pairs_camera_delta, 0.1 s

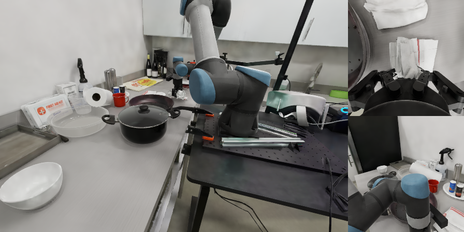R 28 -164 1181, 0 83 55, 48 -48 73, 50. Camera 444, 6 -89 -46

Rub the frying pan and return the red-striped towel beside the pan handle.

position x=-2 y=+8 z=+0 rotation rx=-0.6 ry=-0.1 rz=+0.0 grip=-40
